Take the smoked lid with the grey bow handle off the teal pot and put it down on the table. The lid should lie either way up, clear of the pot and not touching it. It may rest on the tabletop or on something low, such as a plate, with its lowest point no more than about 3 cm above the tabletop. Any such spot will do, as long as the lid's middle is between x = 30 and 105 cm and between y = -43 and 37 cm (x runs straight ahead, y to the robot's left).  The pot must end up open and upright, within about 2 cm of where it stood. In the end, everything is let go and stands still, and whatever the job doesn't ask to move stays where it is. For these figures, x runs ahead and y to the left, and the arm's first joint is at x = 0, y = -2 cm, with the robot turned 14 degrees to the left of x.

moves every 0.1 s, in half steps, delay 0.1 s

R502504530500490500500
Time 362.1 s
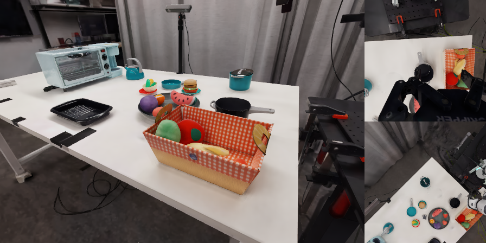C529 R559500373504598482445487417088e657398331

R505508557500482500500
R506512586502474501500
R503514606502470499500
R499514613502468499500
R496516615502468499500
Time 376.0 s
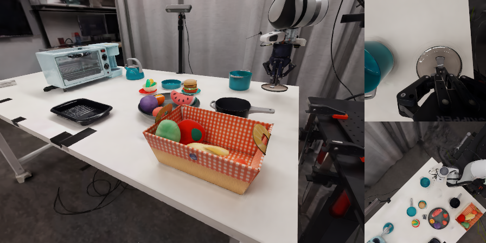C529 R603569449501600498571498429011e619413380

R497536520
R496528522
R497524520
R497524520
R497524518
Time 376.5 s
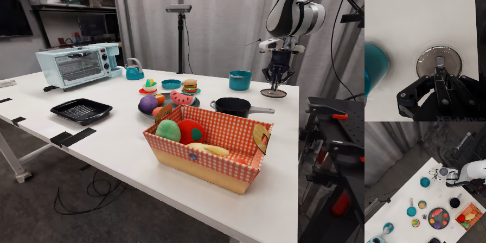C529 R603574449501600498571498429011e617417384

R497524518
R497520518
R497514518
R497508518
R495504517
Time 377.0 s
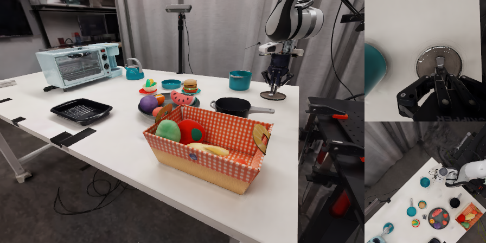C529 R603577449501600498571498429011e616418386

R495502517
R496504514
R500504508
R501504504
hold
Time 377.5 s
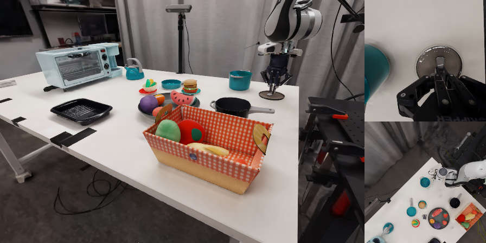C529 R603577451501600500571499430011e616419387

hold
hold
R500500500499500502524
R500500500499500502524
R500500500500500500524
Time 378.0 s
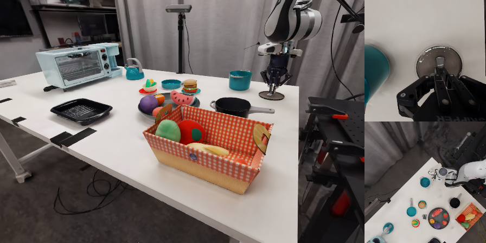C529 R603577452500600500571500430021e616419387

R501498498500500500515
R499498498500500500505
hold
hold
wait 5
R501478498500500500527
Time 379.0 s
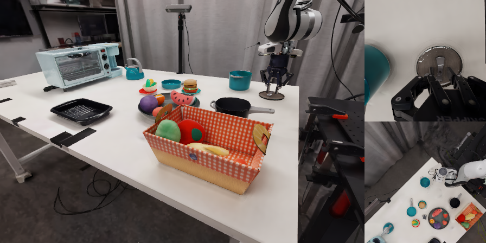C529 R603577452500600500571500430035e617419387

R501458498500500500527
R501418498500500500540
R502380494500500500540
R505356489499500498531
R508346479499502498522
